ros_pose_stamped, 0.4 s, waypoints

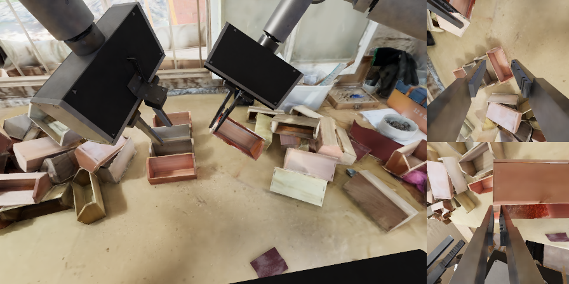R 485 -62 178, -10 53 -84, -33 -81 -47, 6. L 435 43 214, 25 -27 -93, -84 42 -34, 33. Base. Head -9 43. Camera 143 -7 446, 73 -10 -68, -15 -99 -1
right_pose: {position: {x: 0.4849, y: -0.0619, z: 0.1782}, orientation: {x: -0.948, y: 0.150, z: 0.097, w: 0.265}}
right_gripper: {position: 0.0059}
left_pose: {position: {x: 0.4345, y: 0.0431, z: 0.2144}, orientation: {x: -0.509, y: 0.841, z: -0.182, w: 0.036}}
left_gripper: {position: 0.0332}
base: {forward: 0.0000, left: 0.0000, turn_left: 0.000}
head: {pan: -0.152, tilt: 0.749}

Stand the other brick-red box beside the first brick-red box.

right_pose: {position: {x: 0.5025, y: -0.0314, z: 0.2196}, orientation: {x: -0.877, y: 0.326, z: 0.153, w: 0.318}}
right_gripper: {position: 0.0000}
left_pose: {position: {x: 0.4152, y: 0.0154, z: 0.2436}, orientation: {x: -0.625, y: 0.746, z: -0.226, w: 0.022}}
left_gripper: {position: 0.0339}
head: {pan: -0.150, tilt: 0.748}
